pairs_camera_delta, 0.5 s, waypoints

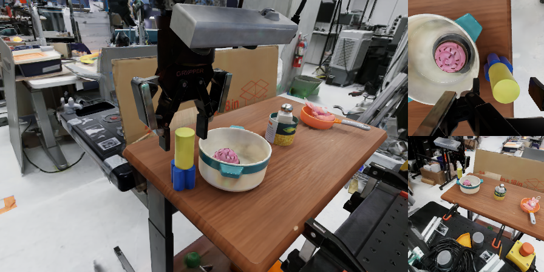R -30 3 356, -6 88 48, -80 24 -55, 62. Camera 264, 6 -88 -48

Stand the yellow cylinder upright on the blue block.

position x=+5 y=-54 z=-31 rotation rx=+0.0 ry=+0.2 rz=-0.5 grip=-1
